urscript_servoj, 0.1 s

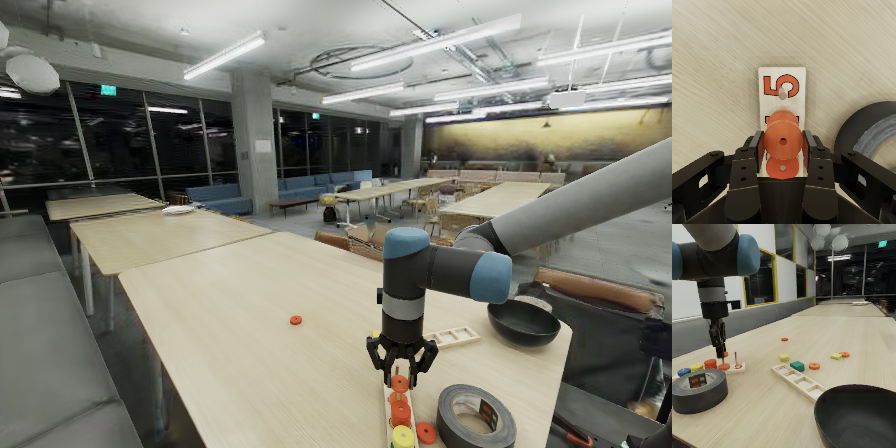R joints -185 -82 118 -124 -90 66, 483 91 75, -1 0 -100, -94 -33 1, 34. Camera 401 542 511, 42 -87 -26, -90 -43 -1
servoj([-3.2301, -1.4399, 2.0521, -2.1700, -1.5693, 1.1485])
rq_move(154)

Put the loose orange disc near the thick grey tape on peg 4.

servoj([-3.2297, -1.4345, 2.0536, -2.1708, -1.5711, 1.1491])
rq_move(255)
